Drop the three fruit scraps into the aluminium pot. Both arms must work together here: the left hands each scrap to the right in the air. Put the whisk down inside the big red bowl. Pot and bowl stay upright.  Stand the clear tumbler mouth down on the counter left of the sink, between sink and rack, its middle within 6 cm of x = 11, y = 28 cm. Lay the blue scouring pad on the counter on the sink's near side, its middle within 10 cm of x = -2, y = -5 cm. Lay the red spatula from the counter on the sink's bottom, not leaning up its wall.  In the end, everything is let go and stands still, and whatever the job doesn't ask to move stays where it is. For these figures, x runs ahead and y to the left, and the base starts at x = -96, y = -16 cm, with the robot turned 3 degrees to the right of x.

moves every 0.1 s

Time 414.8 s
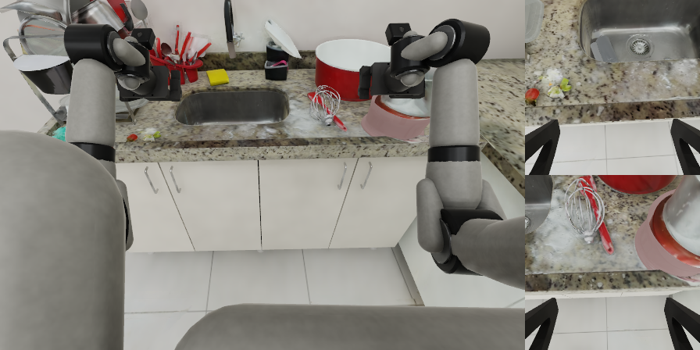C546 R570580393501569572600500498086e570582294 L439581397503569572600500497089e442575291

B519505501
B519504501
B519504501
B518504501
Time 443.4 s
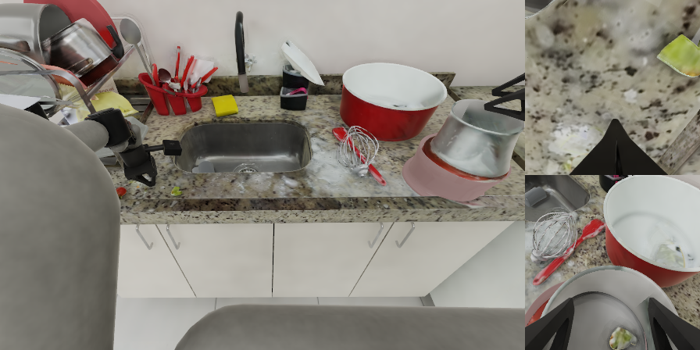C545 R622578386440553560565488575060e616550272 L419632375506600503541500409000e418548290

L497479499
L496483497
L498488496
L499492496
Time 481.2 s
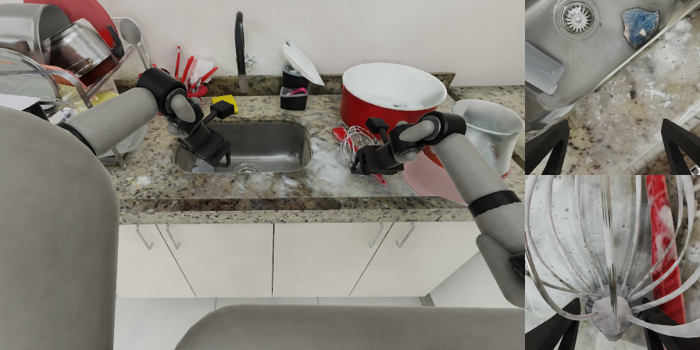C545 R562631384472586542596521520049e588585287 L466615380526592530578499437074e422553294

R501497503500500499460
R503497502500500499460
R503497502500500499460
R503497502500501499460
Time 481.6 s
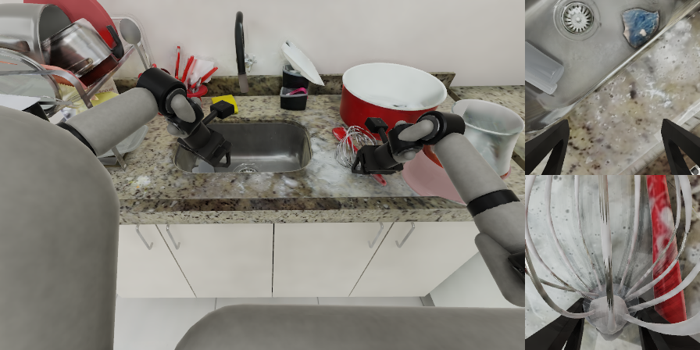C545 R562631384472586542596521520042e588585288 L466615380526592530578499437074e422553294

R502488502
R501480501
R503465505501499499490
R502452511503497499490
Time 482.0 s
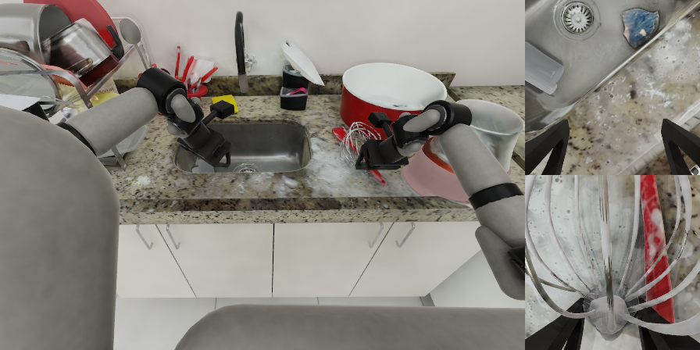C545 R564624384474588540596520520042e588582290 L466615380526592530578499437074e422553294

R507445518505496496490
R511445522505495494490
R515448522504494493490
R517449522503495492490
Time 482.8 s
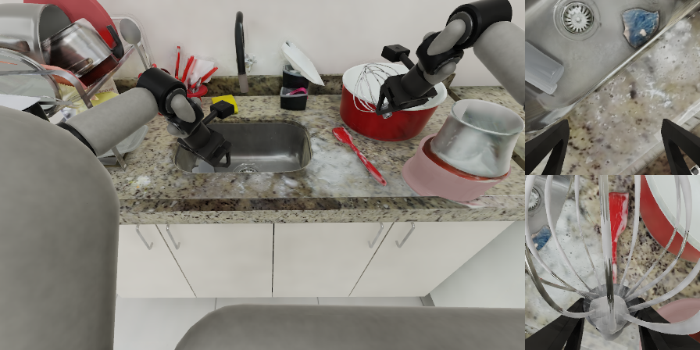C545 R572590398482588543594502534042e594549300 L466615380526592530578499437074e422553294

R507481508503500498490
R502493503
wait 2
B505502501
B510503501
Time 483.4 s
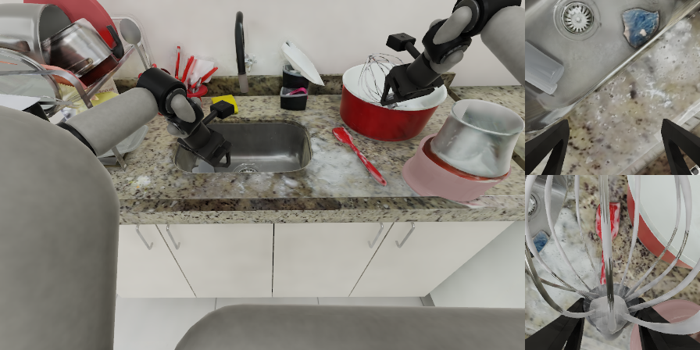C545 R574587400484588545594500534042e594546301 L466615380526592530578499437074e422553295

B515504501
B518505501
B519505501
B519505501
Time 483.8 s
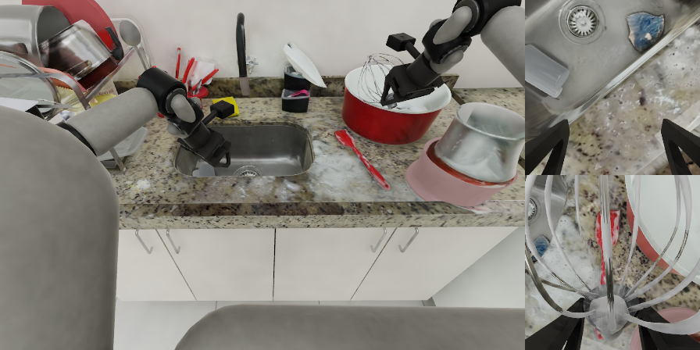C546 R576583394483588545594500535042e596542296 L468611375526592530578499437074e424549288

B518505501
B518505500
B518505500
B519505501
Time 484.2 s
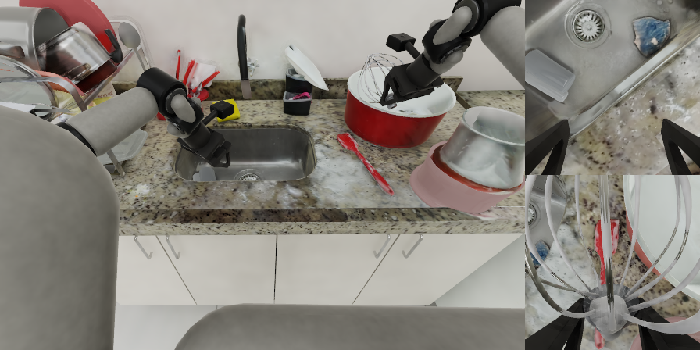C546 R577586393483588545594500534042e598545294 L470614374526592530578499437074e426552288

B519505501
B519505501
B519506501
B518506501
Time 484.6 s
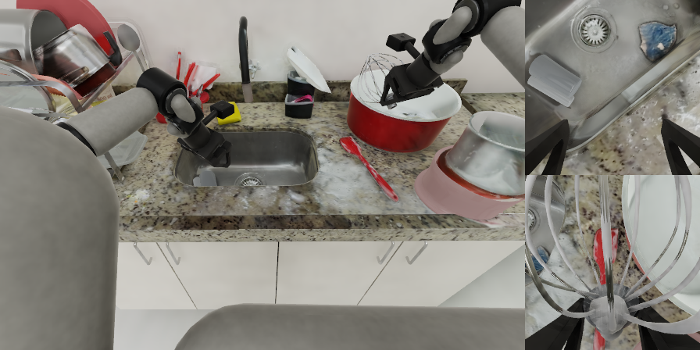C546 R576585394483588545594500535042e597545295 L469614374526592530578499437074e425551287

B518506500
B518505500
B519505501
B519505501
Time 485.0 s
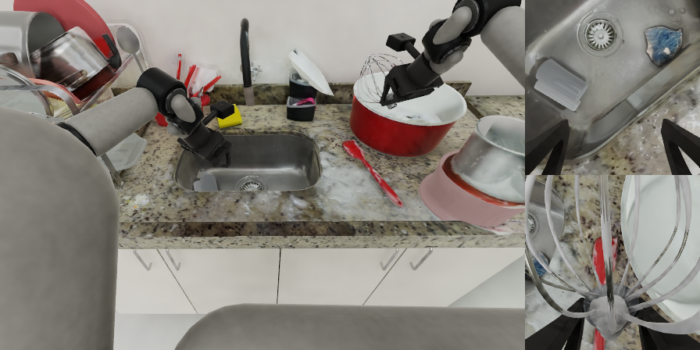C546 R580584393483588545594500534042e600543294 L473612374526592530578499437074e428550288

B519505501
B519505501
B518505501
B518505501
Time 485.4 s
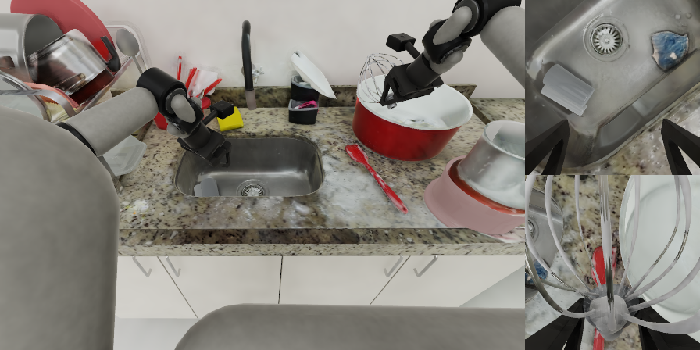C545 R577583396484588545594500534042e597543298 L470612378526592530577499437074e425549292

B518505500
B519505500
B519505501
B519505501
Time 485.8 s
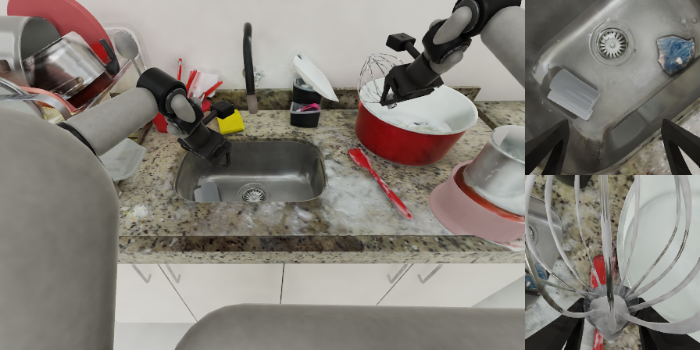C546 R575584396484588545594500534042e595543297 L467612377526592530577499437074e423550291

B519505501
B518505501
B518505501
B518506501
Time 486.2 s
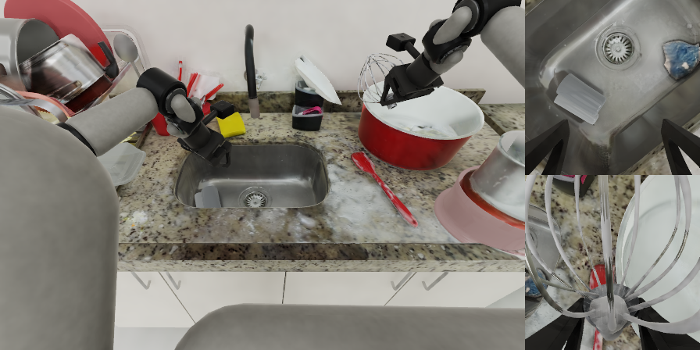C546 R573583395483588545594500534042e593543296 L466611375526592530578499437074e421549289

B519506501
B519506500
B519505500
B519505501
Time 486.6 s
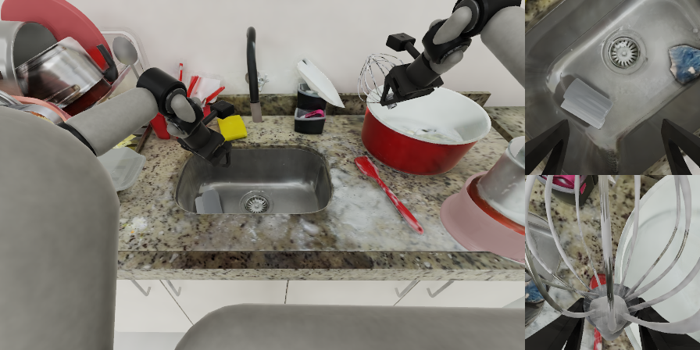C546 R577584399483588545594500534042e597543301 L470612380526592530578499437074e425550294

B518505501
B518505501
B518505501
B519505501
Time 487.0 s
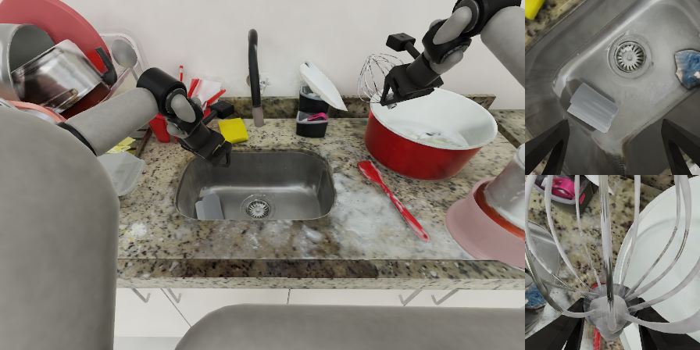C546 R576586393484588545594500534042e596545294 L469614374526592530578499437074e424552288

B519505500
B519505500
B519505501
B518505501
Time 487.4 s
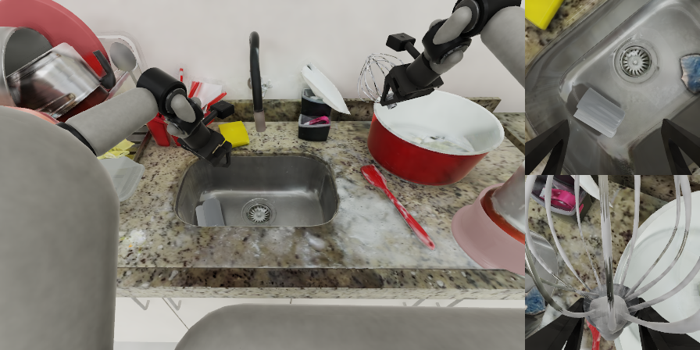C546 R576582391484588545594500533042e595541292 L468610372526592530577499436074e423548286

B514504501
B509503500
B504502500
hold
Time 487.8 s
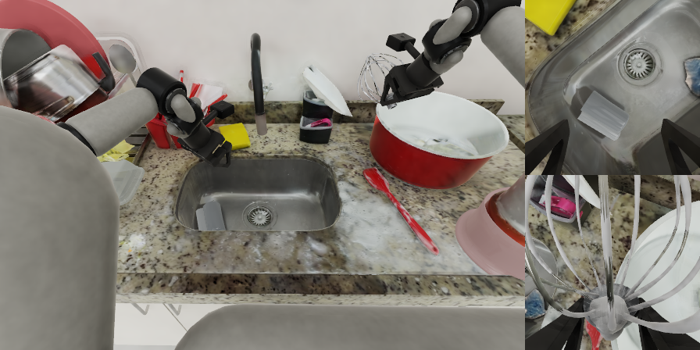C546 R578586393483588545594500535042e599545295 L471614373526592530578499438074e427552287

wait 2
R510500498
R520500496500501500490
R532501494499503499490
R536501494499503499490
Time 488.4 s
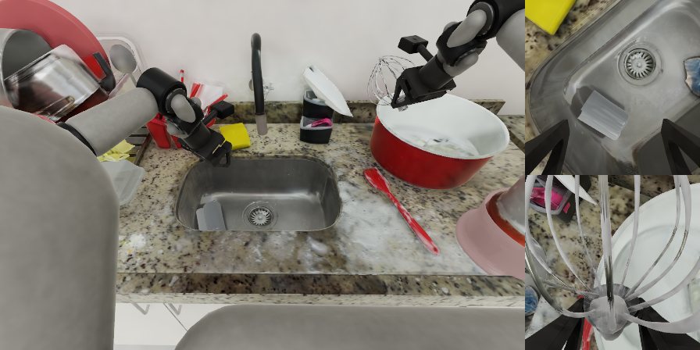C546 R585586392484588545594501533042e602543292 L471614373526592530578499438074e427552287

R537501494500503499490e513484488
R540502493500503499490e513484488
R540500494499503499490
R539497496500503499490
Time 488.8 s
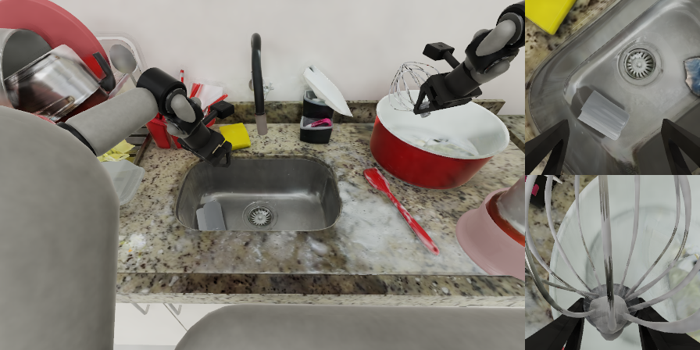C546 R600589389485589544595501530042e607540288 L471614373526592530578499438074e427552287

R532508497501503499490
R526519497
R516533497
R509539497
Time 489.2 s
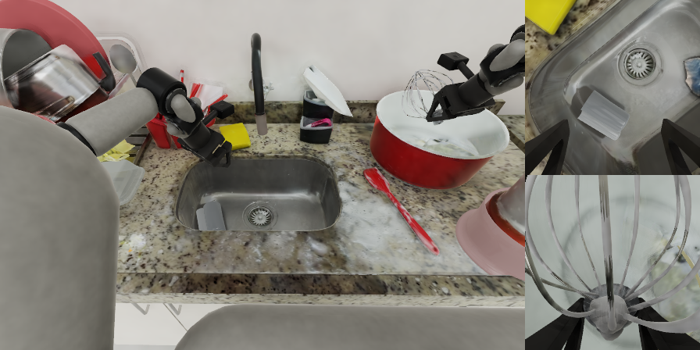C546 R608596388487588546596500528042e609541286 L471614373526592530578499438074e427552287

R504538499
R501537501
R501536501
R501534500
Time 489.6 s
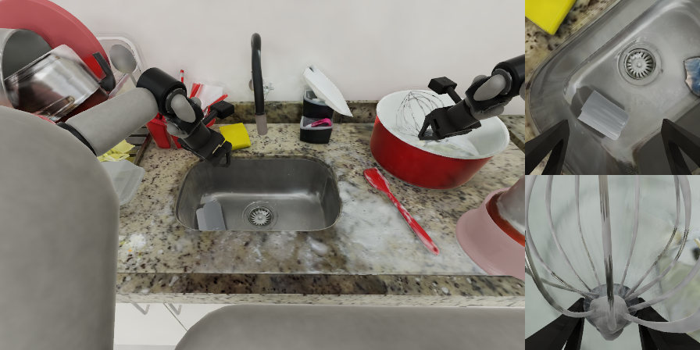C546 R609609389486588546596500528042e608547286 L471614373526592530578499438074e427552287

R501522500
R501518500
R501516502
R501516502
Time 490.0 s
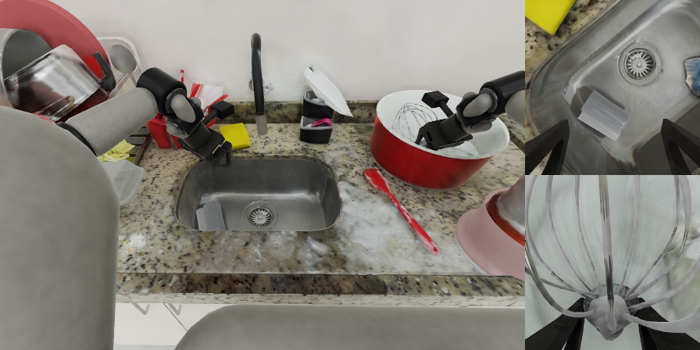C546 R609619389487588545596500528042e606551287 L471614373526592530578499438074e427552287

R501513500
R501511500
R502508500
R501507501
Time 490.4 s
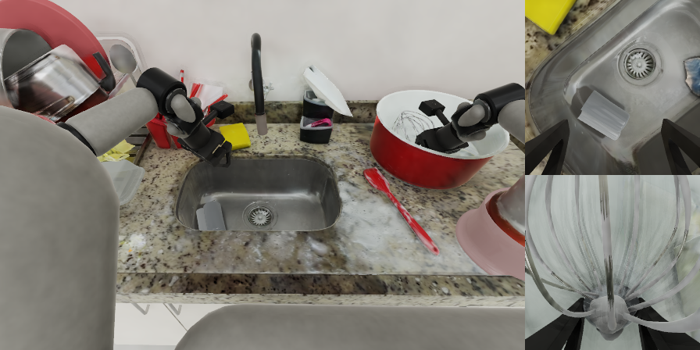C546 R609624388487589545596500528042e605554288 L471614373526592530578499438074e427552287

R500503501
R500503501
R500504501
R500506501
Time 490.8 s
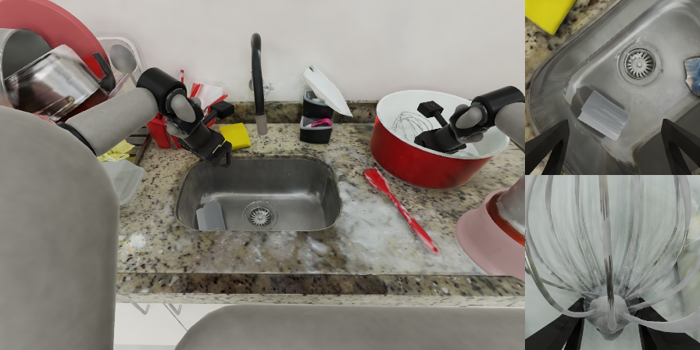C546 R609625389487588545596499528042e604554288 L471614373526592530578499438074e427552287

R501505500
R501502500499501500515
R501499501500501500515
R500498500500500500514
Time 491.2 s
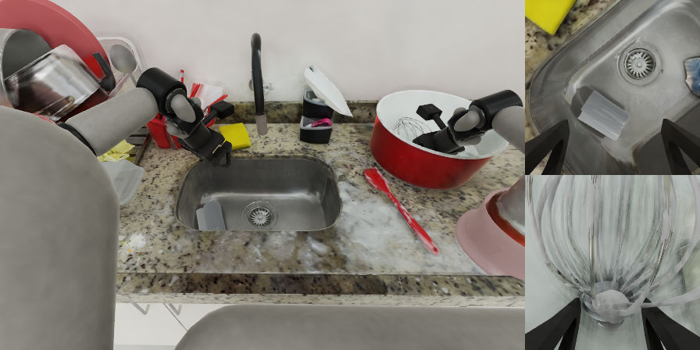C546 R609627389487588545596500527050e604555288 L471614373526592530578499438074e427552287

R500499499499500500507
hold
hold
hold
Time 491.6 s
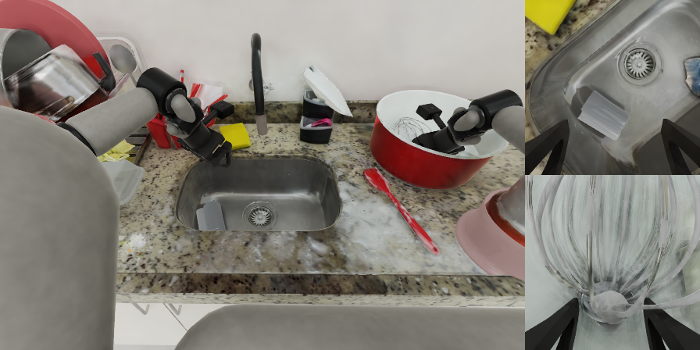C546 R609627389487588545596500527052e604555288 L471614373526592530578499438074e427552287

hold
hold
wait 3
R501489499
R500478498
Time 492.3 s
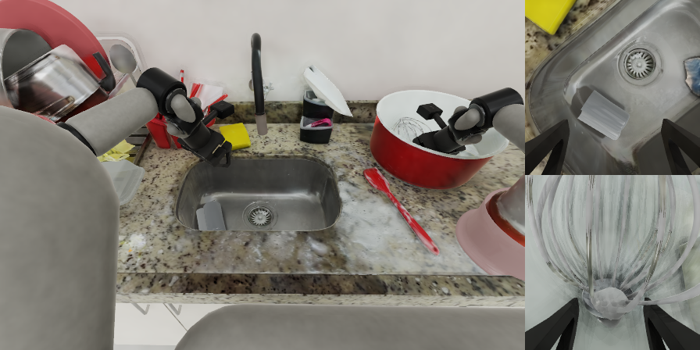C546 R609625388487589544596501527052e604554288 L471614373526592530578499438074e427552287

R499457499
R499444500
R501437499
R501436498
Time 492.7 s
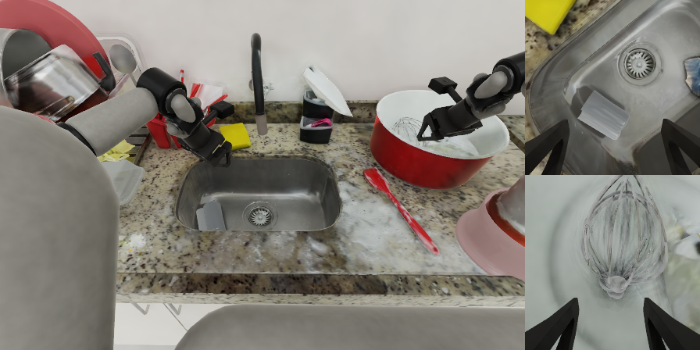C546 R608606387487589544596501527052e608545286 L471614373526592530578499438074e427552287

R496440496502498499538
R492443496502496499538
R481463494502491499525
R473480493502486499508
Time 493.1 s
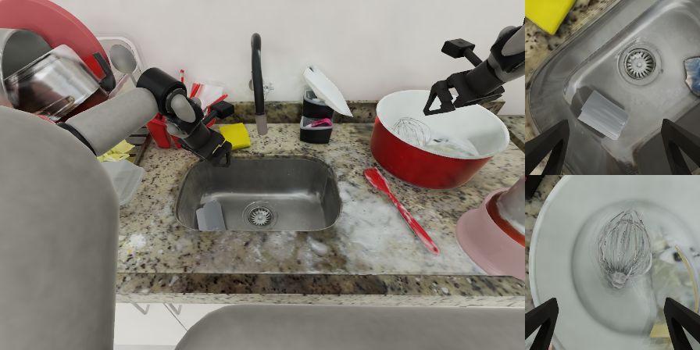C546 R604586385485588545594498535086e611536283 L471614373526592530578499438074e427552287

R464499490501482499500
R465506490501482498500
R466504492502482498500
R466505492501482498500
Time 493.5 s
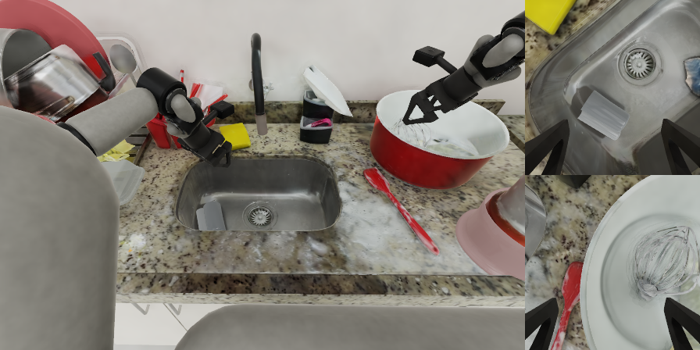C546 R591588382477588541584497554086e612535281 L471614373526592530578499438074e427552287

R465504492502482498500
R463502492502482498500
R464505491501483498500
R465508492501485498500
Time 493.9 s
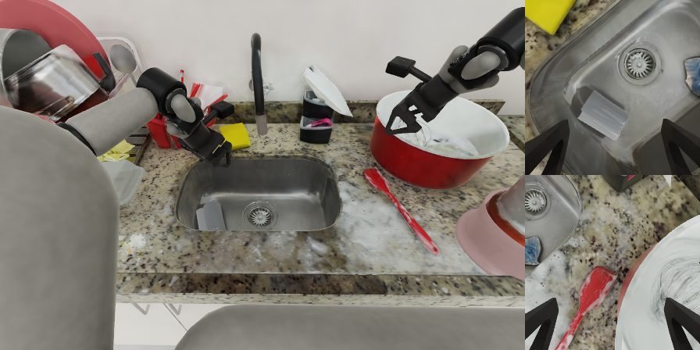C546 R577592378471589535567493574086e612535281 L471614373526592530578499438074e427552287

R464512492501487498500e497510505
R463514491500489498500e495512507
R465521490498492499500
R469525488496494498500
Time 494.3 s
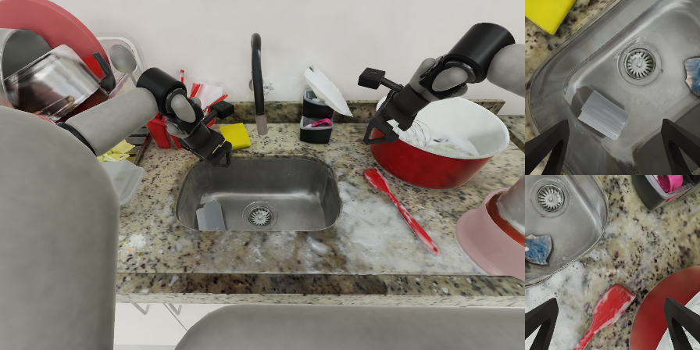C546 R565595377469590532557491582086e610537283 L471614373526592530578499438074e427552287

R470528488496495498500
R471526490497497498500
R473527491497499497500
R474530490497500497500
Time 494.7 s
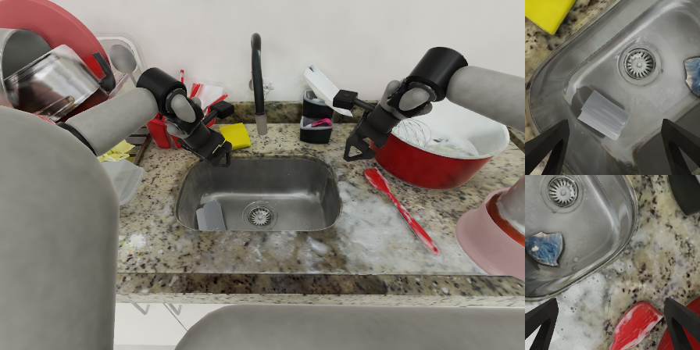C546 R553607373472593526553493584086e605544288 L471614373526592530578499438074e427552287

R475531491496501497500
R479533490496502497500
R479533491496503497500
R478533490496503497500
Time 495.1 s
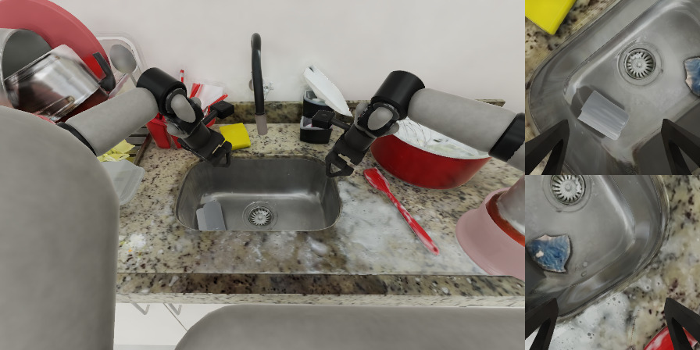C546 R546617370476595522555494583086e600550292 L471614373526592530578499438074e427552287

R478534490495504497500
R478533490495504497500
R478533490496503497500
R477533489496503497500
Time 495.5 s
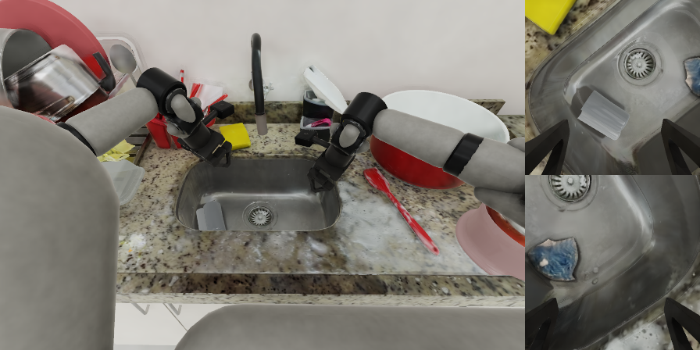C546 R538630367483597518560496580086e590560296 L471614373526592530578499438074e427552287

R478534488495504497500
R478533489495504497500
R478532489496505498500
R479532488496506499500
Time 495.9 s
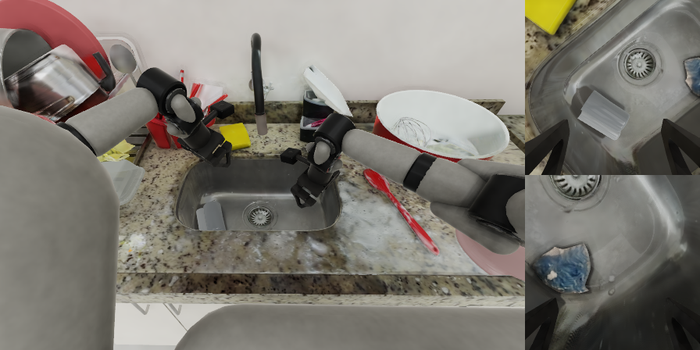C546 R530643364489598513565497576086e580569297 L471614373526592530578499438074e427552287

R481534486495509500500
R484534486495512499500e474524496
R486533484495515501500e477526491
R487529483496515503500
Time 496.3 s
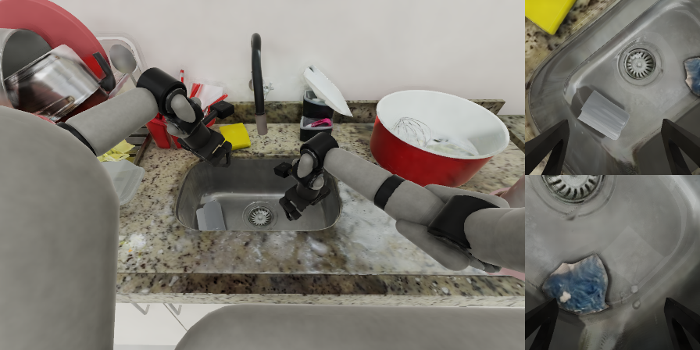C546 R526654361491599511578500563086e570579296 L471614373526592530578499438074e427552287

R492522486497511502500
R493520485496509502500
R494516489497510502500
R495514490497509501500
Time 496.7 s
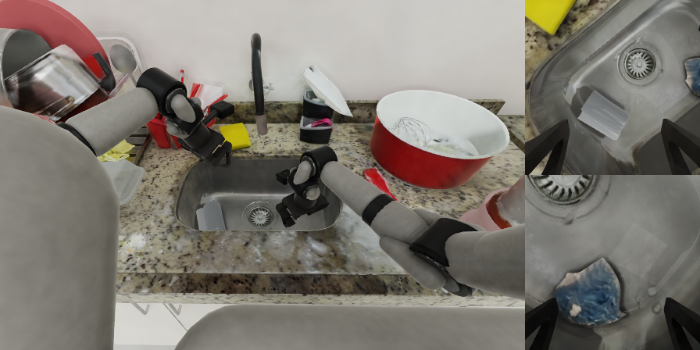C546 R524661358491599509586503551086e566586292 L471614373526592530578499438074e427552287

R494514488497506501500
R495511491498505502500
R497507495499503501500
R497506495499504501500
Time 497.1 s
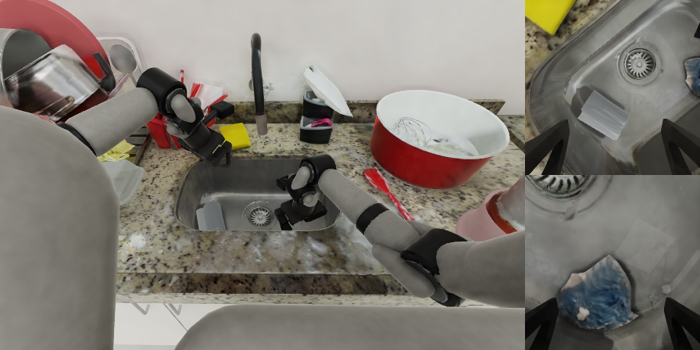C546 R523664355491599507588505547086e563589290 L471614373526592530578499438074e427552287

R497506495499505501500
R496508494499505501500
R496508494499504502500e488511489
R496505496499503501500e491509491
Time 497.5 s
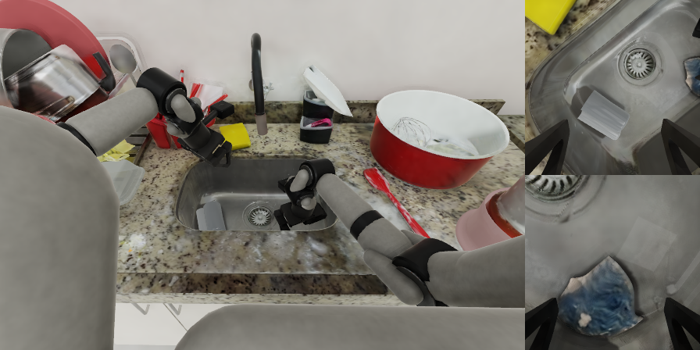C546 R523666355491599508591505541086e560592287 L471614373526592530578499438074e427552287

R496503495
R496500497
R499501498
R500501498
R499501497
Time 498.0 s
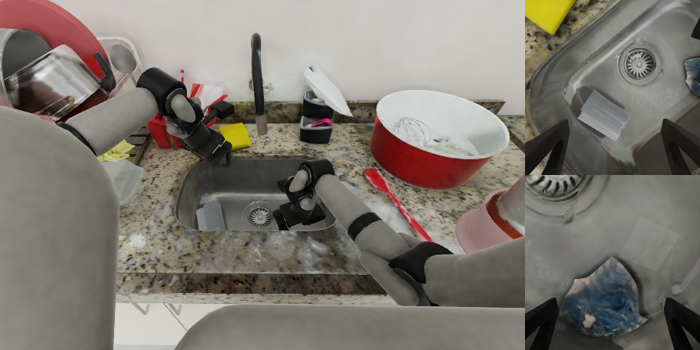C546 R522666355490599507591506540086e559593287 L471614373526592530578499438074e427552287

R500501498
R500501498
hold
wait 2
R499506498500502499500
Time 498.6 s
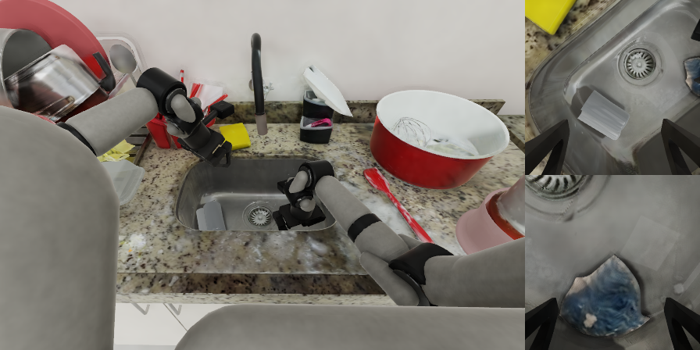C546 R522667354490599507592506540086e558593286 L471614373526592530578499438074e427552287

R498512496499505497500
R497519494498507495500
R495521494498508494500
R495516496499505496500e475501497
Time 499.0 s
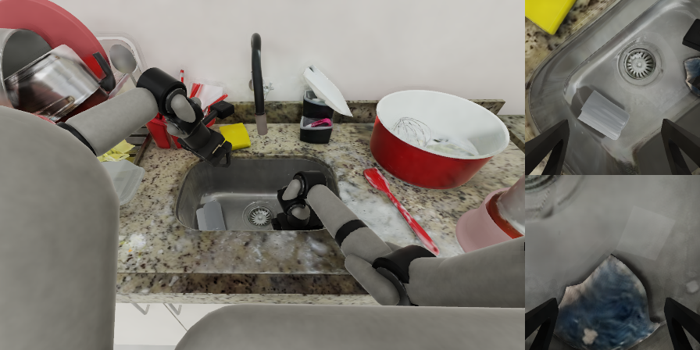C546 R522674352497600505595501532086e553594286 L471614373526592530578499438074e427552287

R495511498e481501497
R495507499
R497505501500501501500
R500507502
